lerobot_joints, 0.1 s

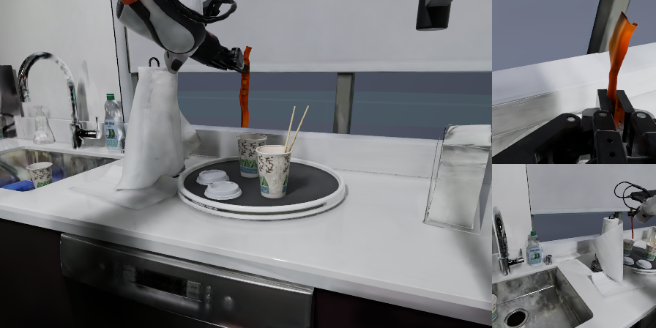R joints -29 14 21 -106 -120 163 -66, 764 -114 317, 86 -35 -38, -34 -94 12, 5. Camera -49 -541 310, 86 44 -27, 46 -89 0
{"j1.pos": -29.1, "j2.pos": 14.4, "j3.pos": 21.1, "j4.pos": -105.9, "j5.pos": -119.9, "j6.pos": 162.8, "j7.pos": -66.1, "grip.pos": 6}

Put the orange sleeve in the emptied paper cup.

{"j1.pos": -29.0, "j2.pos": 23.3, "j3.pos": 21.9, "j4.pos": -97.9, "j5.pos": -127.5, "j6.pos": 164.5, "j7.pos": -64.0, "grip.pos": 0}
